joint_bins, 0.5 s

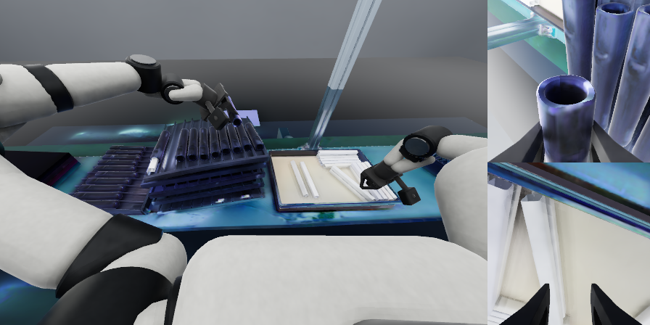R joints -22 89 -30 -119 -115 -59 6, 404 -392 124, 17 -3 -98, -39 92 -10, 28. L joints 41 134 71 -109 18 -40 -30, 528 97 331, 31 -64 -70, -18 69 -70, 29. Torso joints 685. Base. Camera 62 59 597, 69 0 -72, 0 -100 0

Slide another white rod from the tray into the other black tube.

137 146 131 132 93 152 167 77 128 128 128 128 128 128 128 48 128 128 128 128
